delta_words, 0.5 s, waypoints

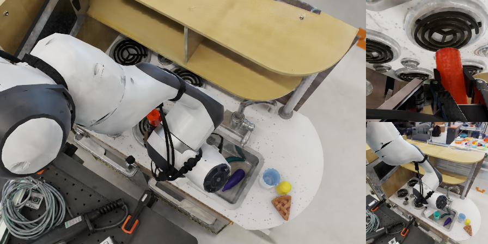R -73 988 364, -42 69 59, -81 2 -59, 32. Camera 1078, 0 94 35, 100 0 0

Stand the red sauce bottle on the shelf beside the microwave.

R left 10 up 25 near 6 tipleft 1 close 32
